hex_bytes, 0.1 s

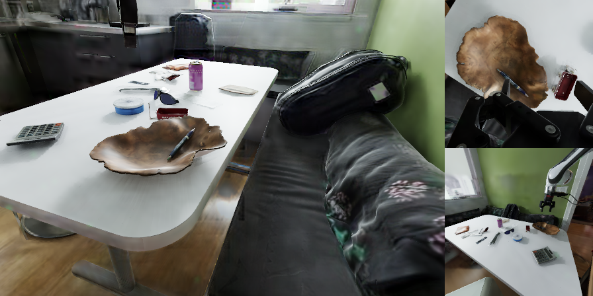R -190 62 525, -10 99 5, -35 -8 93, 88. Camera 317, 2 50 87, 100 -4 0

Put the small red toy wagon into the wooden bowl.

7AB88C84F8177F383D000
